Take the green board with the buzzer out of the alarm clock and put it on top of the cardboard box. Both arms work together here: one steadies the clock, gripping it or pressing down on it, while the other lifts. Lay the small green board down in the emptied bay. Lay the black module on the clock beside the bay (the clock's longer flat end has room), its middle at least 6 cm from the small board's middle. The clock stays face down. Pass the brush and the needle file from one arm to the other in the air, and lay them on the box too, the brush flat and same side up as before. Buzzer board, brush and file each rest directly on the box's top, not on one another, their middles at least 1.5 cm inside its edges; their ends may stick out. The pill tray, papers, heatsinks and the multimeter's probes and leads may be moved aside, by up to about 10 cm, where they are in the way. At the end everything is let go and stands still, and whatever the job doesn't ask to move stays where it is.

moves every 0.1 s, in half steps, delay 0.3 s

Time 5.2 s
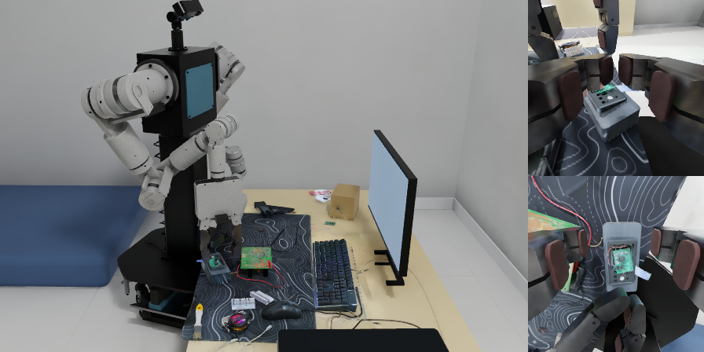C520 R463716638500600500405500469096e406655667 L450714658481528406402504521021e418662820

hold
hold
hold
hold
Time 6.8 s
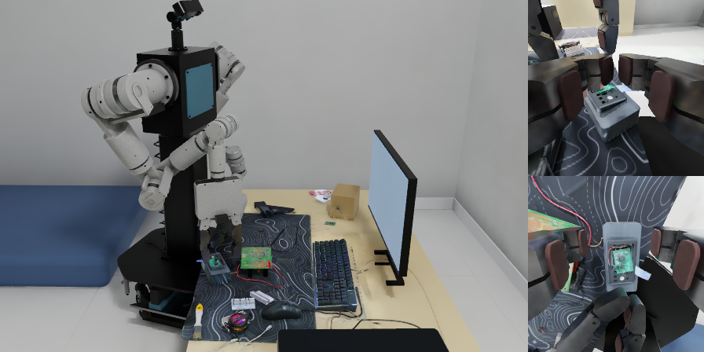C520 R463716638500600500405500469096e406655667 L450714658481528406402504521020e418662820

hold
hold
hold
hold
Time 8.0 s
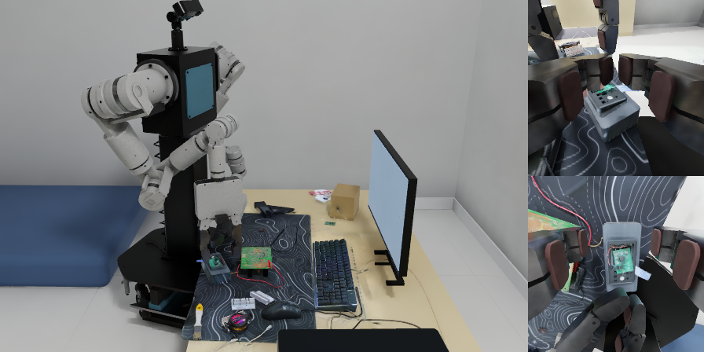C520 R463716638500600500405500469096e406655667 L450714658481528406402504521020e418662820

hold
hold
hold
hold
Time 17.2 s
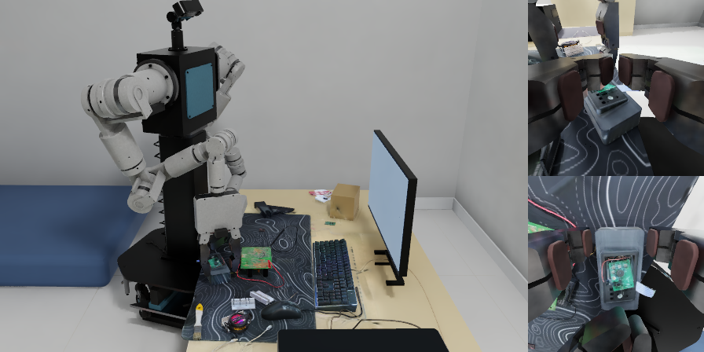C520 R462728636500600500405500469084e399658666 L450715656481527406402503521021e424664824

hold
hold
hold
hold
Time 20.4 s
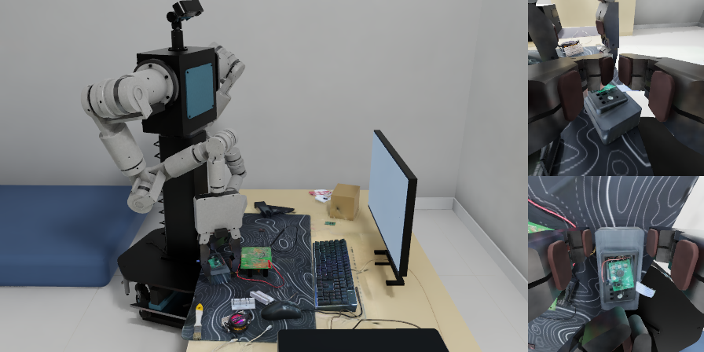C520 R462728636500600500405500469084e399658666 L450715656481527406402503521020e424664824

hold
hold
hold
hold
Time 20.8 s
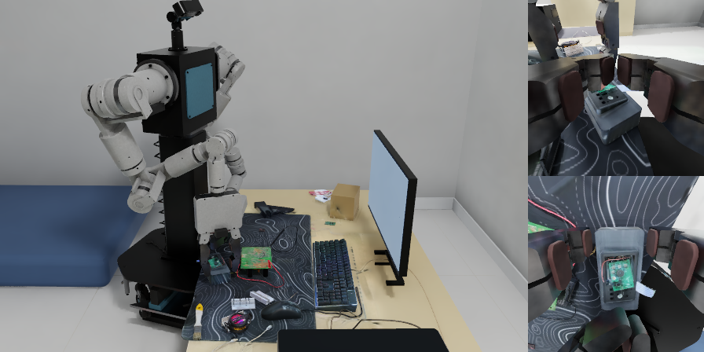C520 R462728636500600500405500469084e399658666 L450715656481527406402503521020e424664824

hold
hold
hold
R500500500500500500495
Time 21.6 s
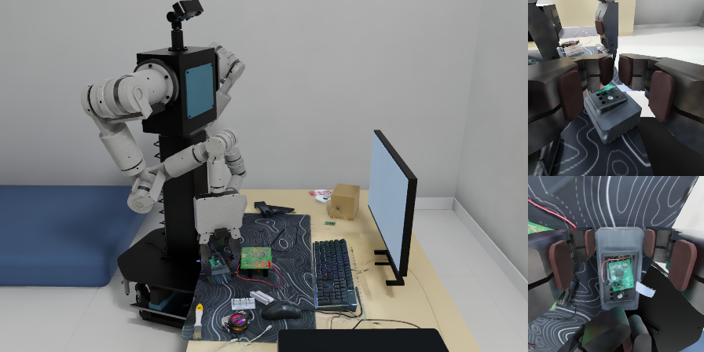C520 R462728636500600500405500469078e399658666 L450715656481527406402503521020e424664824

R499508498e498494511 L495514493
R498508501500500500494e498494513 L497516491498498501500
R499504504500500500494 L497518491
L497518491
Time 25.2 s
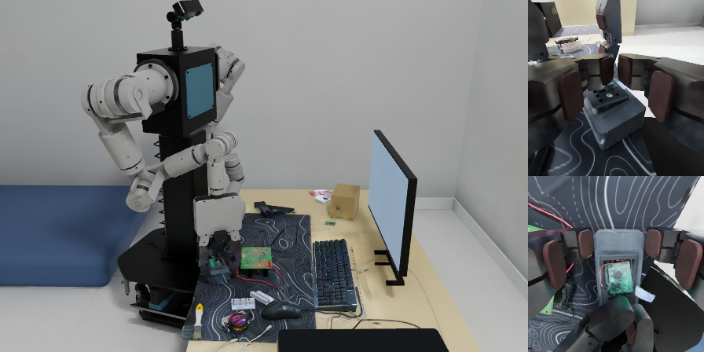C520 R461730635500600499405500469068e398657667 L449720653482527405402504520021e431666826

hold
hold
hold
hold
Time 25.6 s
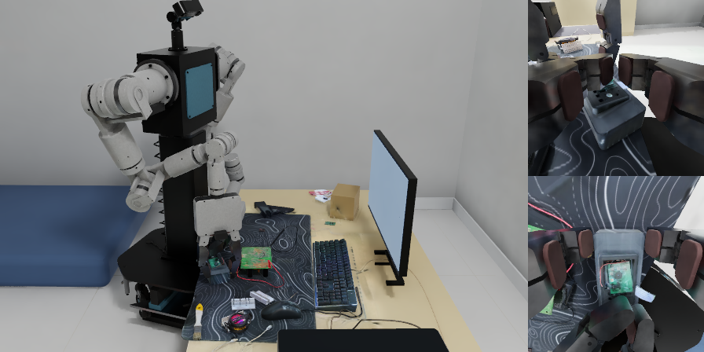C520 R461730635500600499405500469068e398657667 L449720653482527405402504520020e431666826

hold
hold
hold
hold
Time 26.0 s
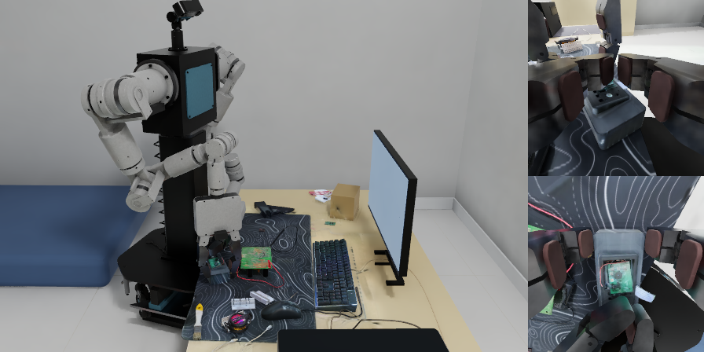C520 R461730635500600499405500469068e398657667 L449720653482527405402504520020e431666826

hold
hold
hold
hold
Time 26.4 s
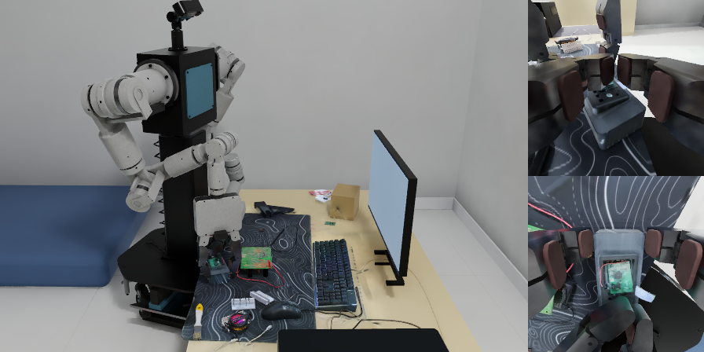C520 R461730635500600499405500469068e398657667 L449720653482527405402504520020e431666826

hold
hold
hold
hold
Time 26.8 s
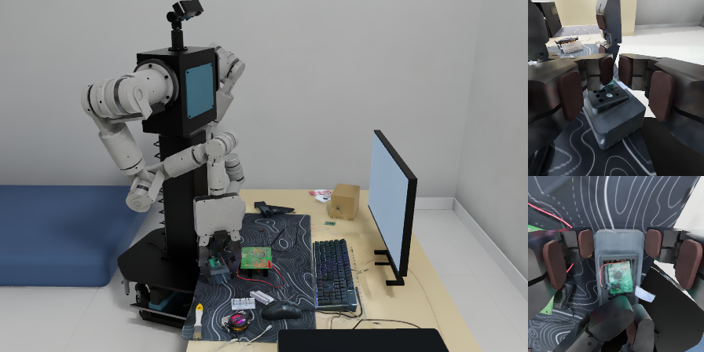C520 R461730635500600499405500469068e398657667 L449720653482527405402504520021e431666826

hold
hold
hold
hold
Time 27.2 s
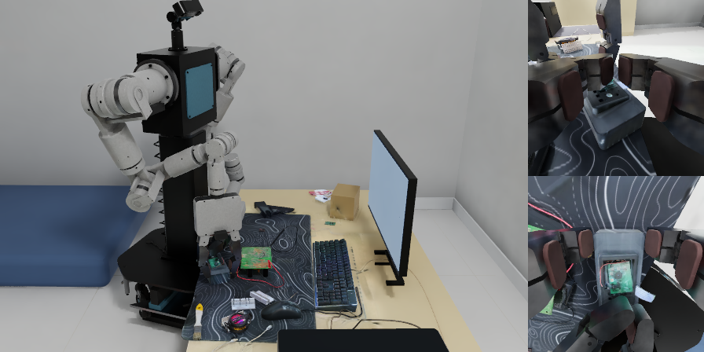C520 R461730635500600499405500469068e398657667 L449720653482527405402504520020e431666826

hold
hold
hold
hold
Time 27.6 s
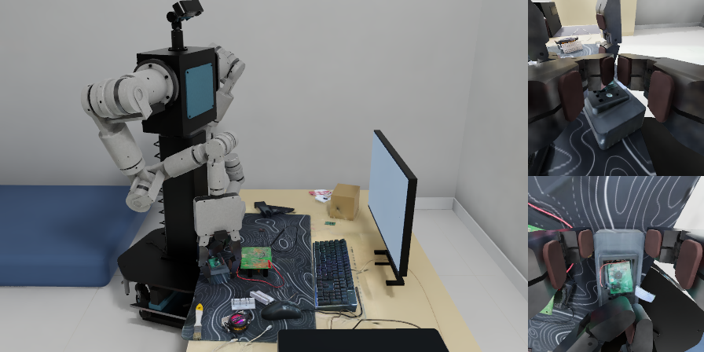C520 R461730635500600499405500469068e398657667 L449720653482527405402504520020e431666826

hold
hold
hold
hold
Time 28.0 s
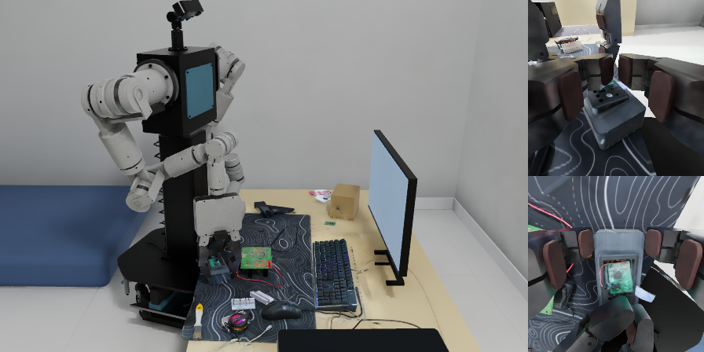C520 R461730635500600499405500469068e398657667 L449720653482527405402504520021e431666826

hold
hold
hold
hold
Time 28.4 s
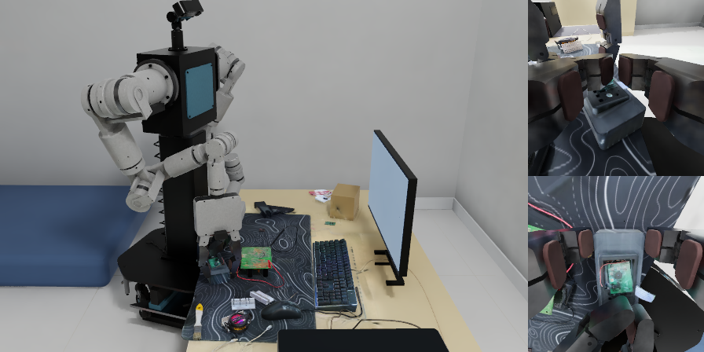C520 R461730635500600499405500469068e398657667 L449720653482527405402504520020e431666826

hold
hold
hold
hold
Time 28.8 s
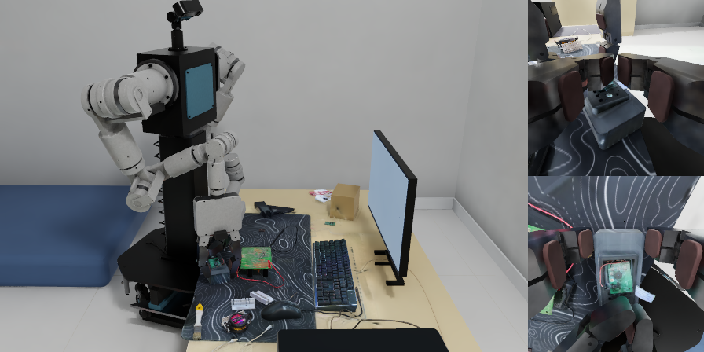C520 R461730635500600499405500469068e398657667 L449720653482527405402504520020e431666826

hold
hold
hold
hold
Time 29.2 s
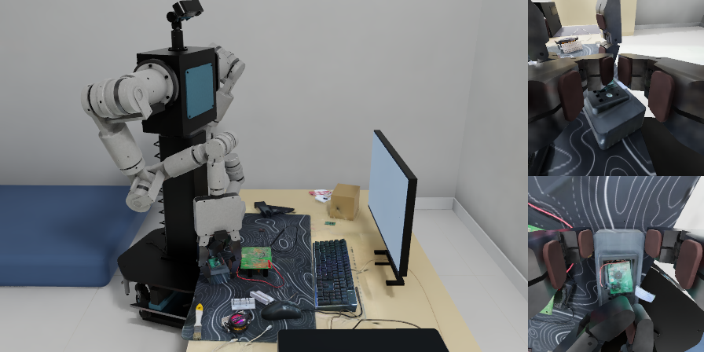C520 R461730635500600499405500469068e398657667 L449720653482527405402504520020e431666826

hold
hold
hold
hold
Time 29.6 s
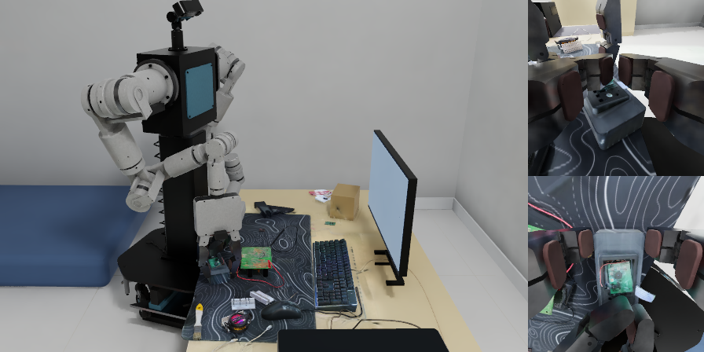C520 R461730635500600499405500469068e398657667 L449720653482527405402504520020e431666826

hold
hold
hold
hold
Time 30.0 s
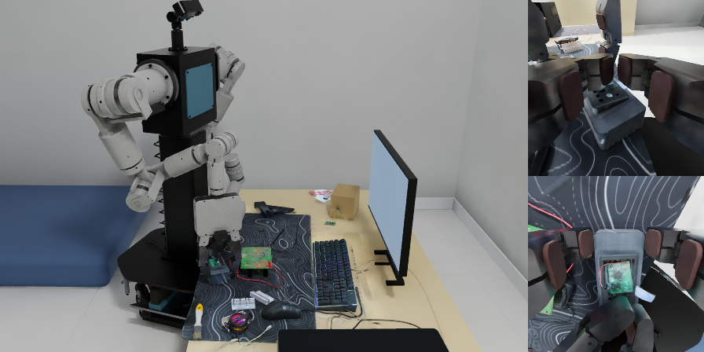C520 R461730635500600499405500469068e398657667 L449720653482527405402504520020e431666826

hold
hold
hold
hold
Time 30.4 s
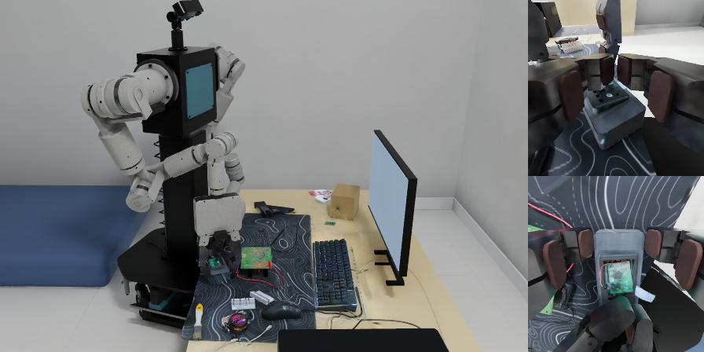C520 R461730635500600499405500469068e398657667 L449720653482527405402504520020e431666826

hold
hold
hold
hold
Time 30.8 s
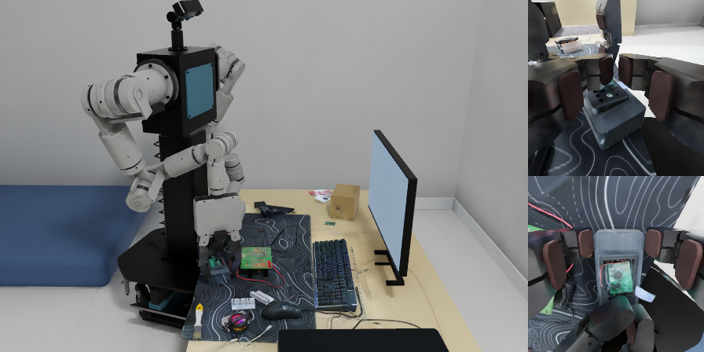C520 R461730635500600499405500469068e398657667 L449720653482527405402504520021e431666826

hold
hold
hold
hold
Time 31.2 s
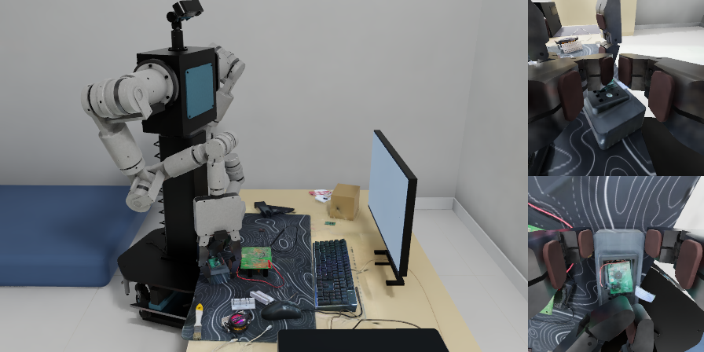C520 R461730635500600499405500469068e398657667 L449720653482527405402504520020e431666826

hold
hold
hold
hold
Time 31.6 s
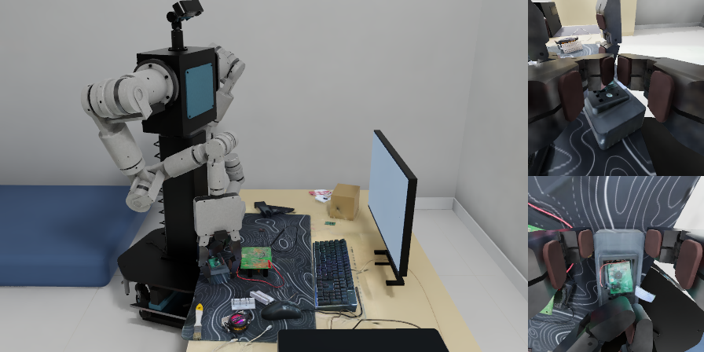C520 R461730635500600499405500469068e398657667 L449720653482527405402504520020e431666826

hold
hold
hold
hold
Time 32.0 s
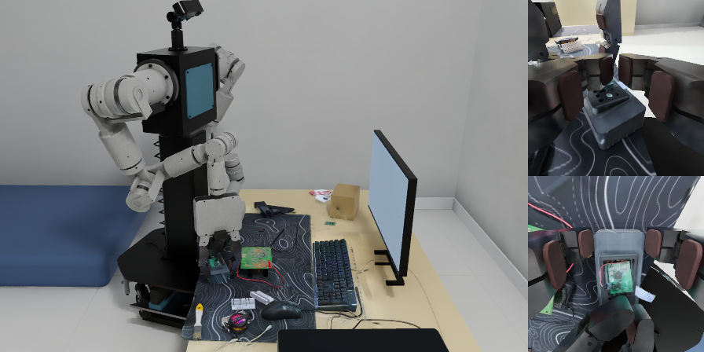C520 R461730635500600499405500469068e398657667 L449720653482527405402504520021e431666826

hold
hold
hold
hold
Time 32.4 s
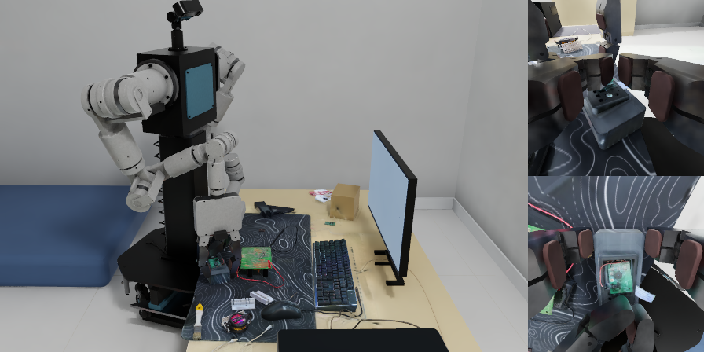C520 R461730635500600499405500469068e398657667 L449720653482527405402504520020e431666826

hold
hold
hold
hold
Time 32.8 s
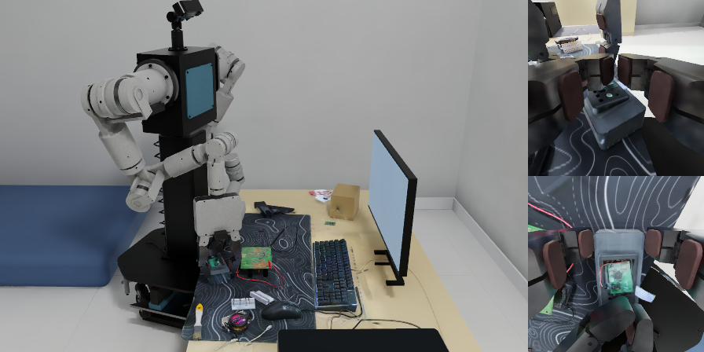C520 R461730635500600499405500469068e398657667 L449720653482527405402504520020e431666826

hold
hold
hold
hold
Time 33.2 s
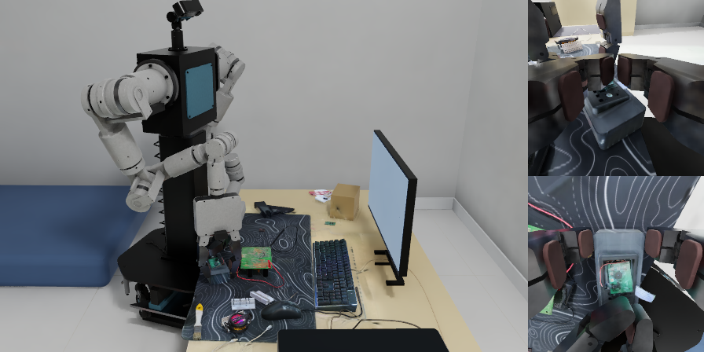C520 R461730635500600499405500469068e398657667 L449720653482527405402504520020e431666826

hold
hold
hold
hold
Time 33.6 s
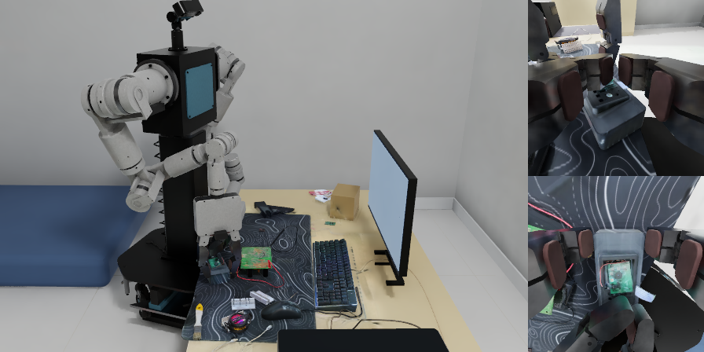C520 R461730635500600499405500469068e398657667 L449720653482527405402504520021e431666826

hold
hold
hold
hold
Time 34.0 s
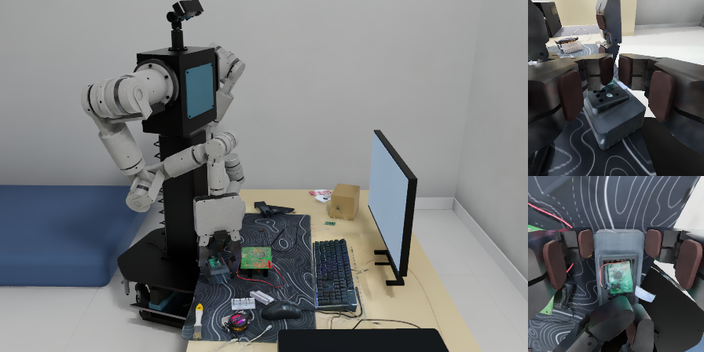C520 R461730635500600499405500469068e398657667 L449720653482527405402504520020e431666826

L497504499
L495508498
L495508498
L497506499
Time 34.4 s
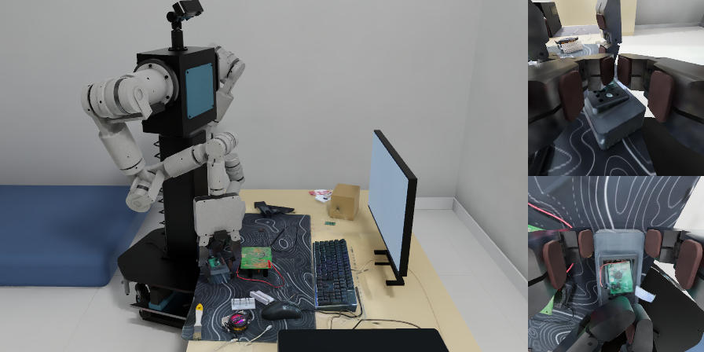C520 R461730635500600499405500469068e398657667 L449720653482527405402504520020e431666826

L500506500
L500506500e517504507
L500504500e515504507
hold
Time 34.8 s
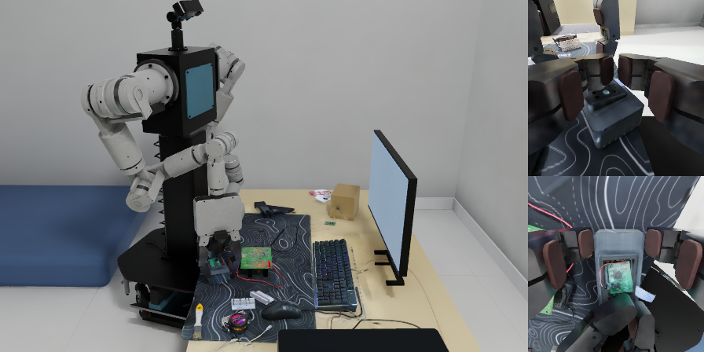C520 R461730635500600499405500469068e398657667 L448722653482527405402503520021e432666826

hold
hold
hold
hold
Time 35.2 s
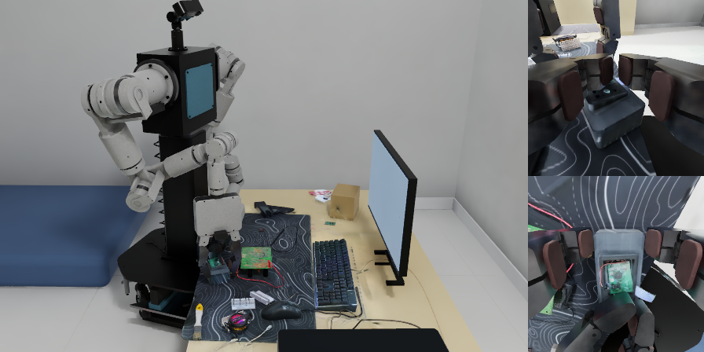C520 R461730635500600499405500469068e398657667 L448723653482527405402504520020e433666827

hold
hold
hold
hold
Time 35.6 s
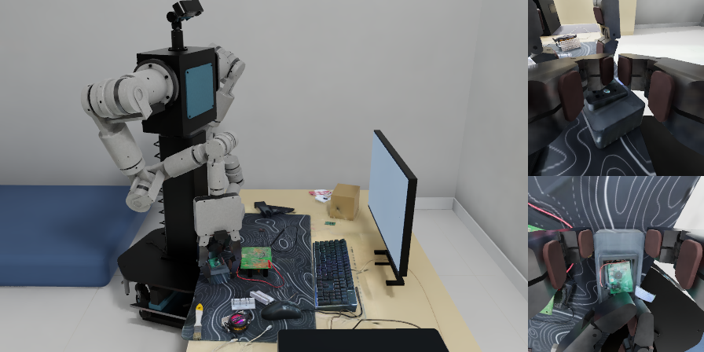C520 R461730635500600499405500469068e398657667 L448723653482527405402504520020e433666827

hold
hold
hold
hold
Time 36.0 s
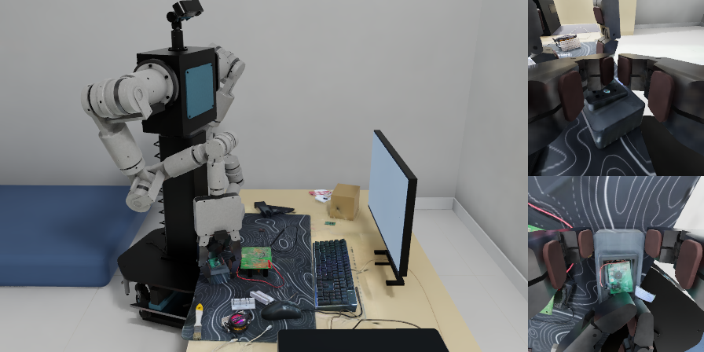C520 R461730635500600499405500469068e398657667 L448723653482527405402504520020e433666827

hold
hold
hold
hold
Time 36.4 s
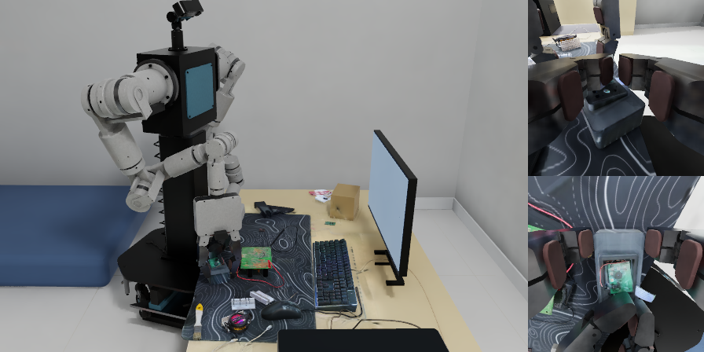C520 R461730635500600499405500469068e398657667 L448723653482527405402504520021e433666827

hold
hold
hold
hold
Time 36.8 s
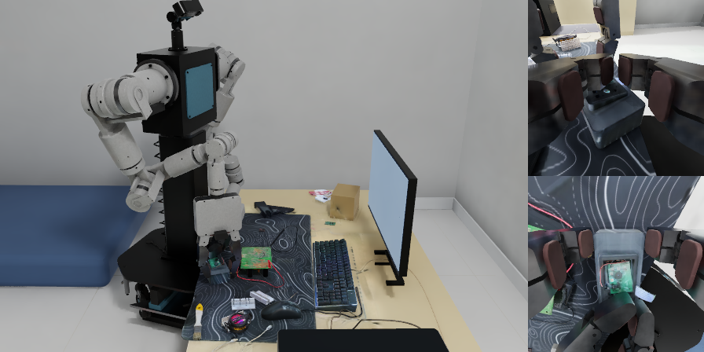C520 R461730635500600499405500469068e398657667 L448723653482527405402504520020e433666827

hold
hold
hold
hold
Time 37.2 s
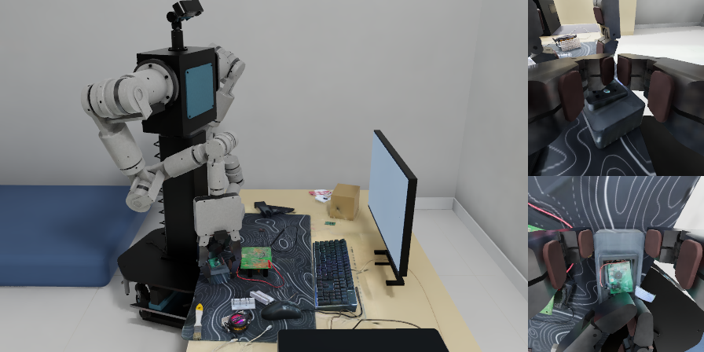C520 R461730635500600499405500469068e398657667 L448723653482527405402504520020e433666827

hold
hold
hold
hold
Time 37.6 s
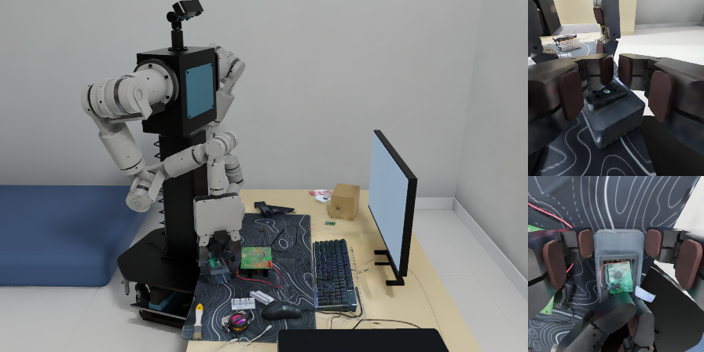C520 R461730635500600499405500469068e398657667 L448723653482527405402504520021e433666827

hold
hold
hold
hold
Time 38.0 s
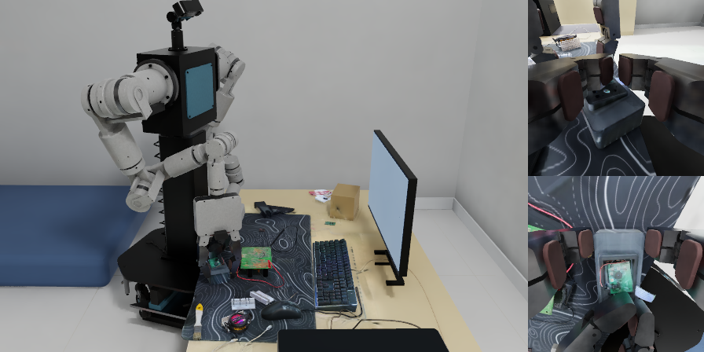C520 R461730635500600499405500469068e398657667 L448723653482527405402504520020e433666827

hold
hold
hold
hold
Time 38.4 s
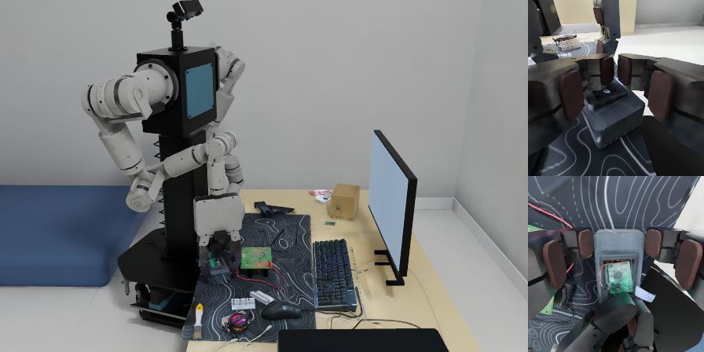C520 R461730635500600499405500469068e398657667 L448723653482527405402504520020e433666827

hold
hold
hold
hold
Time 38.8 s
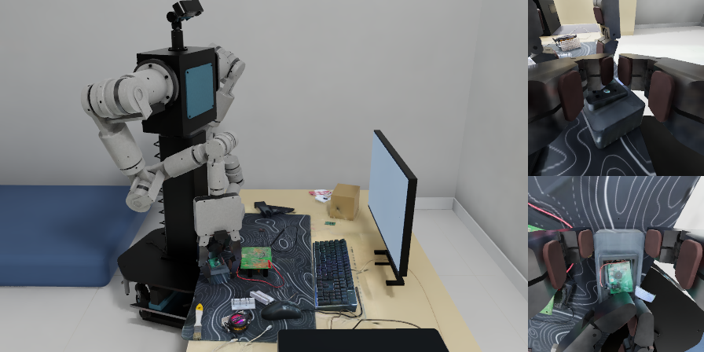C520 R461730635500600499405500469068e398657667 L448723653482527405402504520021e433666827

hold
hold
hold
hold
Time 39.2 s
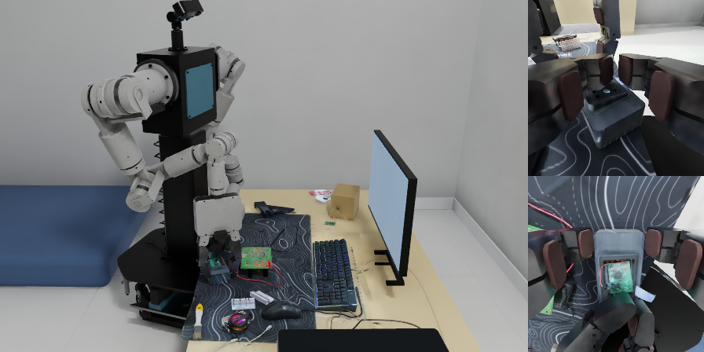C520 R461730635500600499405500469068e398657667 L448723653482527405402504520020e433666827

hold
hold
hold
hold
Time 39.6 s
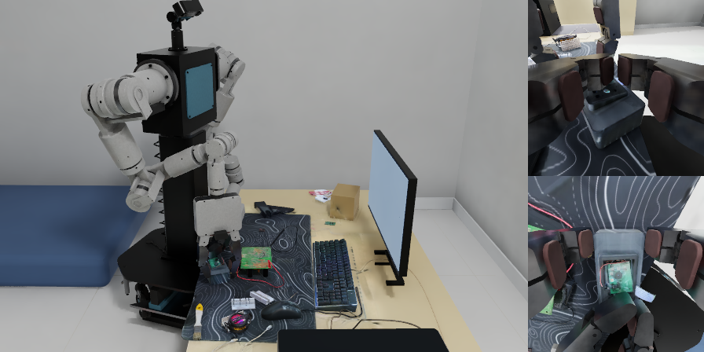C520 R461730635500600499405500469068e398657667 L448723653482527405402504520020e433666827

L500502500
hold
L500504500
L500504500
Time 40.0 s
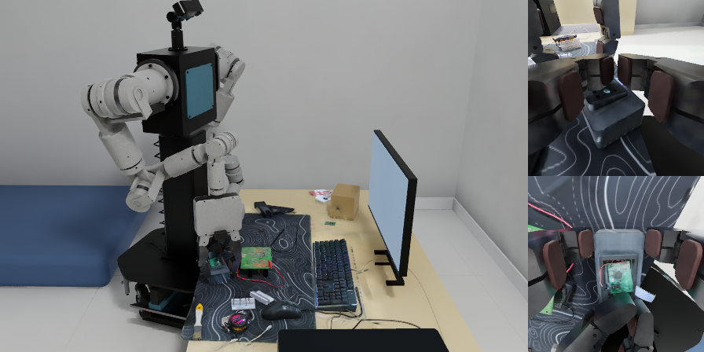C520 R461730635500600499405500469068e398657667 L448723653482527405402504520020e433666827

hold
hold
hold
hold
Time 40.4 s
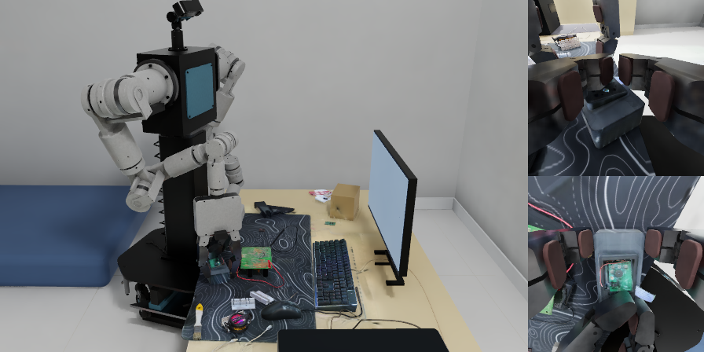C520 R461730635500600499405500469068e398657667 L448723653482527405402503520021e434666827

hold
hold
hold
hold
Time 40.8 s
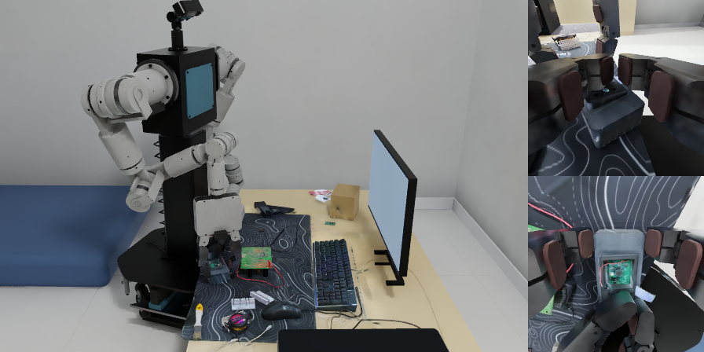C520 R461730635500600499405500469068e398657667 L448723653482527405402503520020e434666827

hold
hold
hold
hold
